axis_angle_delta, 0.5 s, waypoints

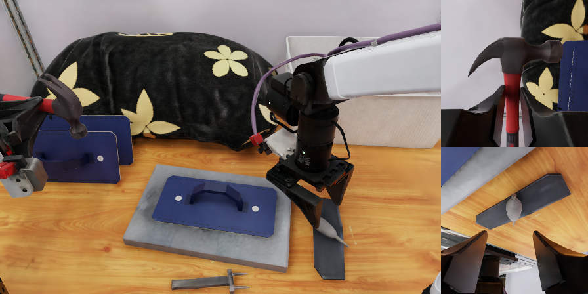R 219 -186 69, -6 -5 -100, 71 -70 -1, 65. L 283 298 235, 75 -66 -1, -2 -1 -100, 22. Camera -155 -23 549, 75 4 -67, 3 -100 -2

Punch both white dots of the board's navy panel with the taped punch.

right position: -0.7 -0.8 -0.4; rotation: -0.58 0.79 0.20 2.0; gripper: 6.6
left position: 0.0 0.0 0.0; gripper: 0.0
